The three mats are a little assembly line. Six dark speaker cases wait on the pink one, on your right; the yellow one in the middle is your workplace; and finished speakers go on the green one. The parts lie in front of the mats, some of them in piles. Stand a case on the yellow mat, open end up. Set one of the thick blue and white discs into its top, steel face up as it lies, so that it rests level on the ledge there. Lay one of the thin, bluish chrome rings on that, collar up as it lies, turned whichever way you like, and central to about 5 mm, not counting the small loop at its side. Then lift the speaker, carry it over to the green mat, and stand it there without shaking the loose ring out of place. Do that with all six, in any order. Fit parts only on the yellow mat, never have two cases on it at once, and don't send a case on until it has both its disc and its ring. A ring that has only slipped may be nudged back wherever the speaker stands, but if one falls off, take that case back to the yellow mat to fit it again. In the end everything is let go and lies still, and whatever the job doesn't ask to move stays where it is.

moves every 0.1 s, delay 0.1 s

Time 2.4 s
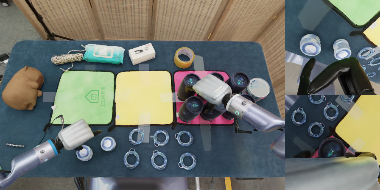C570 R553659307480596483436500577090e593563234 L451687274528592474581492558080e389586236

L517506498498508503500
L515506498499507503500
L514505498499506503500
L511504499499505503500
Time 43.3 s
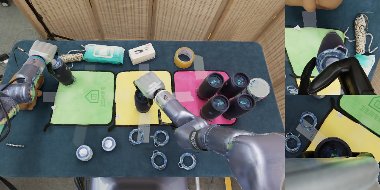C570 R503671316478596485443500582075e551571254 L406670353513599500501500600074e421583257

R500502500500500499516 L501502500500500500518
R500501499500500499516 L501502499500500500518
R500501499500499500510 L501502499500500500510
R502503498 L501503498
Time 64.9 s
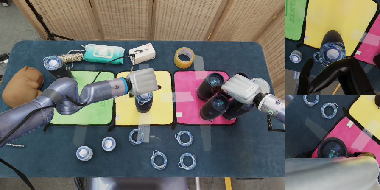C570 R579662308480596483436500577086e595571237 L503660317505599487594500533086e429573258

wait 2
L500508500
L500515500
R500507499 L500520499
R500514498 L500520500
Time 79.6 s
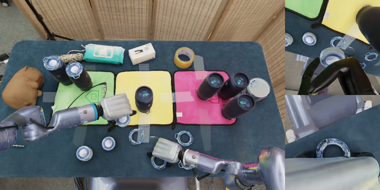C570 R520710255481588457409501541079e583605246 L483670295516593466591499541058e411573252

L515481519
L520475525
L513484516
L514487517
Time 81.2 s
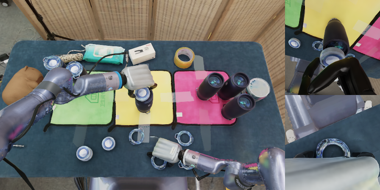C570 R520710255481588457409501541079e583605246 L501660316516593466591500541058e434573258

L505502504
L504502503
L503501501
hold
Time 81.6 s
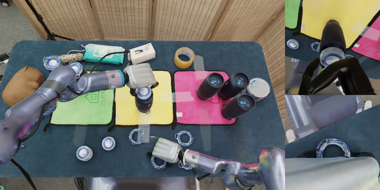C570 R520710255481588457409501541079e583605246 L503661318516593466591500541058e436576259

hold
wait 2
L500504500
R500499500 L500508500
R500499500500500500489 L500509499
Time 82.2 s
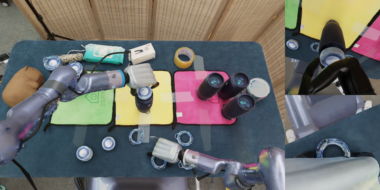C570 R520710255481588457409501541079e583605246 L503662318515593466591500541058e437577259

R500499500500500500489 L500507500
R500500500500500500494 L500505501
R500501500 L500504501
R500501500500500500494 L501503500
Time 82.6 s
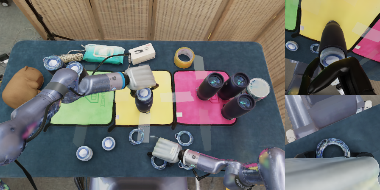C570 R520710255481588457409501541072e583605246 L503665318515593466591500541058e437579259

R500501500500500500495 L501502500
R500501500500500500493 L500501500500499500526
R500501500500500500493 L500500501500499500526
R500501500500500500493 L500499501500500500513
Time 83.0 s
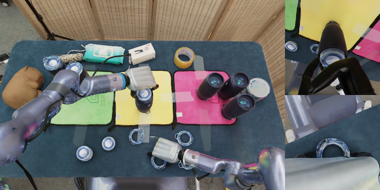C570 R520710255481588457409501541069e583605246 L503666318515593466591500541069e437579259

L500499501500500500505
R500494500 L500493500
R500487500 L500488499
R500478508500501500490 L489485498503501501500
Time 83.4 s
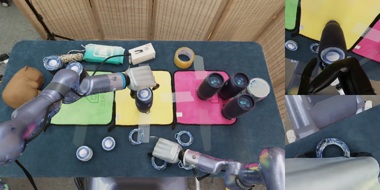C570 R520708255482588456409501541069e583603246 L503663318515593466591500541070e435577259

R500473517500503500490 L479488496504501502500
R501473525501504500490 L472491494503500501509
R502475528501504500490 L469493493503500501509
R502477528501503500490 L468495493503500501506
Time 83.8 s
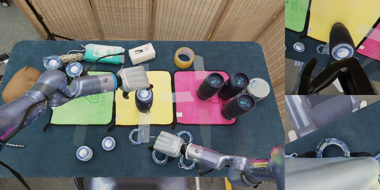C570 R521699262480588457411502545069e584594248 L495660315512595471592500539074e430571257

R501477528501503500490 L468495493503500501512
R501477529501503500490 L468495492503500501512
R501477530501503501490 L467495492504500501507
R500486518 L480496495
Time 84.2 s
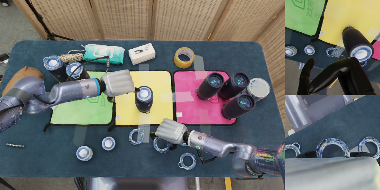C570 R522689275477588458414502551069e582585249 L480659312509597477593500537083e419567254

R500486517501501500490 L484497496501500500506
R501481522500503500490 L483497495502501500506
R502476531501503500490 L477498495503500501500
R501486518 L485498497
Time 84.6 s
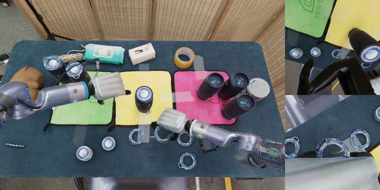C570 R523682284475588459416502555069e580580249 L473658310508598480593500536086e414565251

R501486517502501499490 L492498498
R501482522500503500490 L493498498
R501476530501503500490 L491499498501500500500
R501486517 L494499499
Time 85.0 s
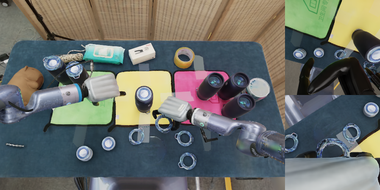C570 R524675293473588460419502558069e578576250 L470657309508598481593500536086e411564249

R501487516501501500504 L497499499
R502483522500503500500
R502479527
R500486516501501500500
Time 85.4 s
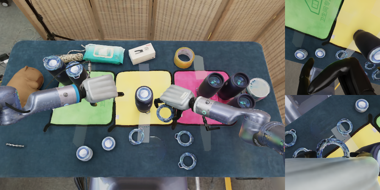C570 R525670300472588461421501561068e575573250 L469657308508598481593500537086e411564249

R500490512
R500490512500501500500
R500490513501501499500
R500492508
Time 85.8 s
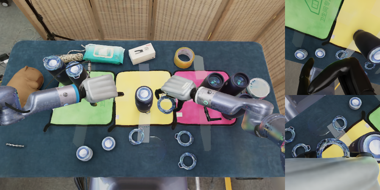C570 R525665307471588463422501563068e573571250 L469657309508598481593500537086e411564249

R501493508
R500495505500500500500
R499497503
R499497503
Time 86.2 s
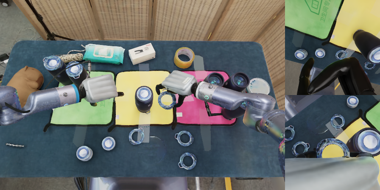C570 R526662310471588463423502564068e572570250 L469657309508598481593500537086e411564249

R499496505500500500500
R499495504
R499497502
hold
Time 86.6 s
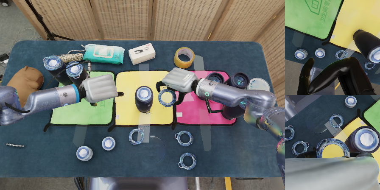C570 R526661312471588463424502564068e571570251 L469657309508598481593500537086e411564249

R498500499
R498500498
R498500498
hold
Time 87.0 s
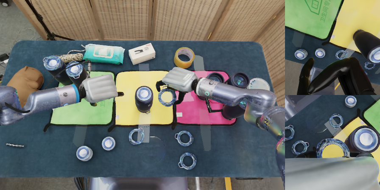C570 R526661312471588463423502564068e571570251 L469657309508598481593500537086e411564249

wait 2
R493501502
R486501504
R475502507500501499500
R467502510
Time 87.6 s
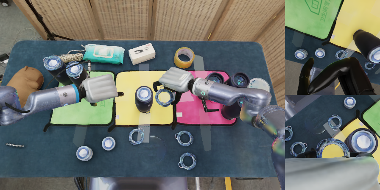C570 R522661313472589463423502564068e569571252 L469657309508598481593500537086e411564249

R474501506
R475501507501500499500
R471503510
R476501506
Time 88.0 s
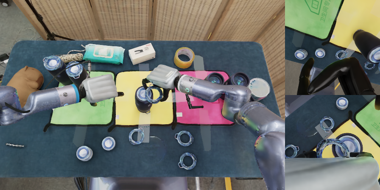C570 R511662316473589464424503564068e563571253 L469657309508598481593500537086e411564249

R486501503
R489501505
R491506503
R496510501
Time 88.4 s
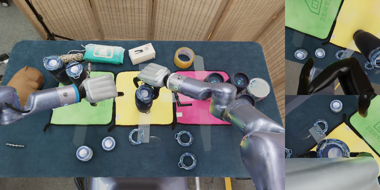C570 R504663318473589464423503564068e558573254 L469657309508598481593500537086e411564249

R501510500
R501506501
R501502502500501499522
R501501501500500499522
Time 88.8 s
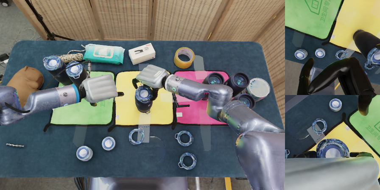C570 R503666318473589464423503564070e558575255 L469657309508598481593500537086e411564249

R501501501500500500510
R500501501500500500505
R501495500
R501488500500501500500
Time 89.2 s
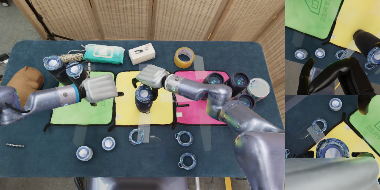C570 R503666318474589464423504564077e558575255 L469657309508598481593500537086e411564249

R509486503501503499500
R517489505502504499500
R527493507502505499500 L506501502
R534497508502506499500 L512501504501501501500
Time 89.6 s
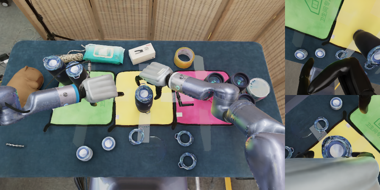C570 R508662319474590466425503566077e560570254 L469657309508598481593500537086e411564249

R529499507501505499500 L513501503
R528499506501506499500 L519502504
R532500507502506498500 L525503507501501501500
R535500508501507499500 L529503507
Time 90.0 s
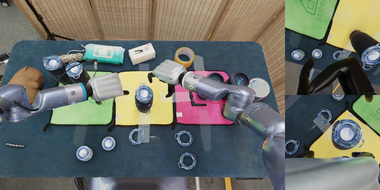C570 R520661321474592470430503572077e566569252 L475658311507598482593500536086e414565251

R534500507502506499506 L532503507502501500500
R534500507502505498506 L535504508502501500500
R534500507501506499505 L537504508501501501500
R522500505501504499500 L523503505
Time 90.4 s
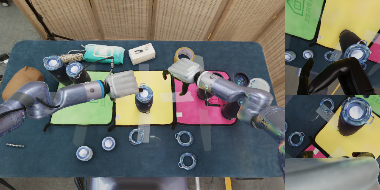C570 R535661324474593475437503578080e572569250 L489659314506599485594500535086e421568255

R523501505502504499505 L521502504501501500500
R529500507502505499505 L523503507502501500500
R536501507501506499500 L528503506
R536501508502506498506 L521503504
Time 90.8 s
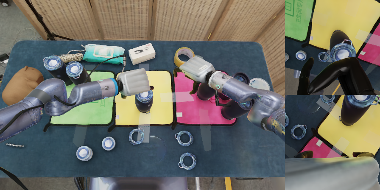C570 R545662326474594478441503581082e575569249 L497660317506599486594499534086e427570257

R536502507502506498506 L514502503501501501500
R535501507502506499505 L510502502
R536500507502506498500 L505502501
R534501507502506498500 L501502500
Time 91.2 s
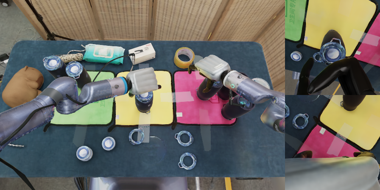C570 R560662329475595483449502586085e580572248 L503660318505599487595499533086e431572258

R531501507502505499500
R520501504501503500500
R515502502501503499500
R514501502
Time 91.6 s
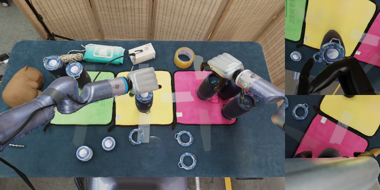C570 R570662331476596487453501588085e582574247 L503660318505599487594499533086e431572258

R515500503500503500500
R513501503
R509502501500501499500
R507502500
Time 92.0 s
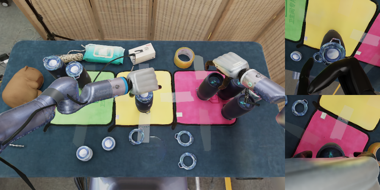C570 R574662332476596488456501590085e583575247 L503660318505599487595500533086e431572258

R507501501501501500500
R508501501501502500500
R508501501
R507500502
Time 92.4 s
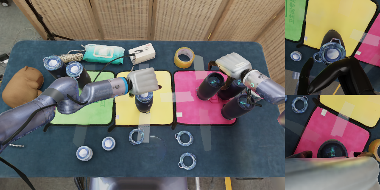C570 R577663332476596489457500590085e584576246 L503660318505599487595500533086e431572258

R505500501
R502501499
hold
hold
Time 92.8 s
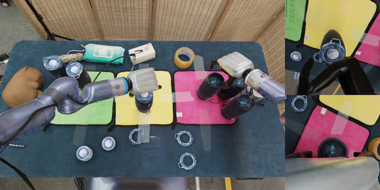C570 R578662333476597489457500590085e584576246 L503660318505599487595500533086e431573258

L500507500
L500514500
R500507499 L500519499
R500514499 L501520500
R500518500 L501517500
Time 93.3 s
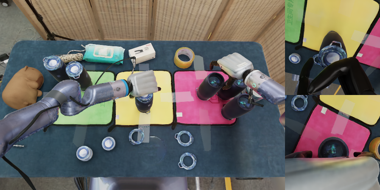C570 R578665332477597489457500590085e584578247 L503667318504599488595500533086e432577259

R500518501 L501512499
R500515500 L501506499500500499492
R499511500 L501504500500500499492
R500506501500501500493 L501502500499499500477
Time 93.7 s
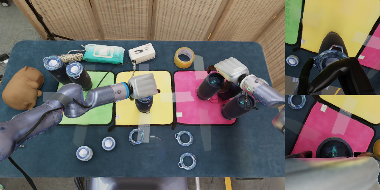C570 R578672332477597488457500590085e585583247 L503671318504599488595500533086e432581259

R499503501500501500493 L501500499500500500479
R500501501500501500478 L500500500500500500486
R499500501500500500480 L500500500500500500486
R499500501500500500485 L500493500500499500486
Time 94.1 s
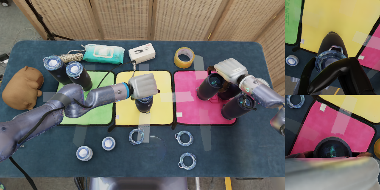C570 R578672332477597489458500591075e585584247 L503671318504599487594500533074e432580259

R499500501500500500485 L500487499
R499494500500500500485 L491485500500497499490
R499488500 L483485500501496498490
R492487500501499500490 L471491498500494499490
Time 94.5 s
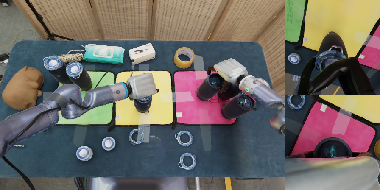C570 R578672331477596487458502591075e584582247 L499667317504599488593501536074e427577258

R485487501 L465494497499493499490
R483490500 L470494498500494499490
R479491500501499501490 L471495498500494499490
R474493498501498501490 L469495497500494498490
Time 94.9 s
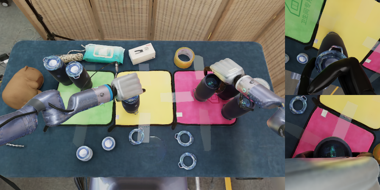C570 R572669330479597487456502590075e584577247 L486666315505599488590501543074e416576254

R468494497 L466496497500494499490
R467494497501499502490 L465496498500493499490
R466494497501499502490 L465496499500493499490
R465494497 L466496499500493498490
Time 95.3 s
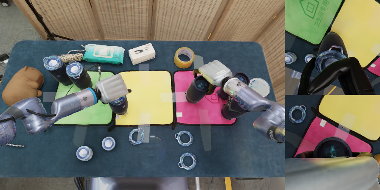C570 R561669327479597487453502588075e582574247 L474666314505599488587501550074e407575250

R465494497501499502490 L466496501501494499490
R464494496501498502490 L466496502501494499490
R465495496 L466496503501494499490
R464496496500499502490 L465497504501494499490
